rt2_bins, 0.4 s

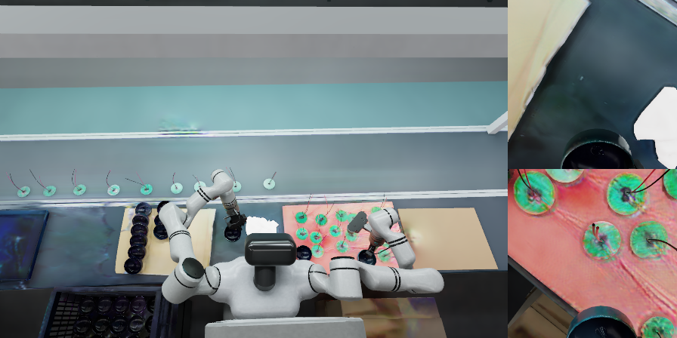R 131 -472 122, -16 -20 -97, 71 -70 3, 1. L 247 86 102, -31 -19 -93, 50 -87 1, 3. Camera -102 48 1338, 46 -2 -89, -2 -100 1

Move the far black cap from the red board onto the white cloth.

0 130 135 153 128 128 127 255 126 145 132 128 120 128 255
